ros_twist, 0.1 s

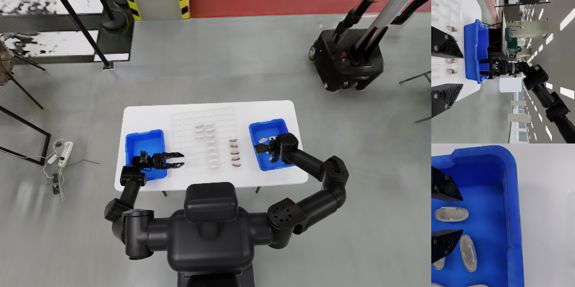R 402 -382 59, 0 -5 -100, 99 10 0, 40. L 373 148 177, 2 -100 0, -100 -2 -1, 37. Camera 6 -22 1328, 37 -2 -93, -5 -100 0

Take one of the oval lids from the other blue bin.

right_twist: {linear: {x: 0.008, y: -0.005, z: -0.027}, angular: {x: 0.00, y: 0.00, z: 0.00}}
right_gripper: {position: 0.041}
left_twist: {linear: {x: 0.000, y: 0.000, z: 0.000}, angular: {x: 0.00, y: 0.00, z: 0.00}}
left_gripper: {position: 0.037}
